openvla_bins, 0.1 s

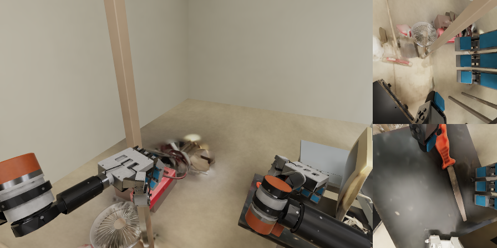R 367 259 667, -23 91 35, -97 -20 -12, 109, tips -102 -44 147, -143 -173 141, -114 -190 139, -85 -206 137. L -127 225 569, -9 88 47, 4 -47 88, 40, tips -100 64 136, -101 119 137, -73 133 134, -43 141 127. Base. Camera 562, 1 -90 -43

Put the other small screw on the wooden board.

128 129 128 128 128 128 198 128 128 128 128 128 128 128 128 128 128 128 128 128 128 128 128 128 128 72 128 128 128 128 128 128 128 128 128 128 128 128 128 128 128
